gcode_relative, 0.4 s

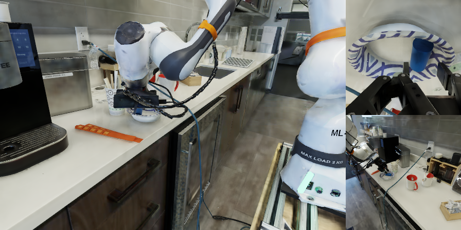R 585 95 53, 38 -48 -79, 78 62 0, 44. Camera 87 641 336, 48 -78 -40, -84 -54 5

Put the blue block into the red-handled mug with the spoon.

G91 G1 X-1.6 Y-2.5 Z-15.7 A0.0 B0.0 C0.0 S43.7
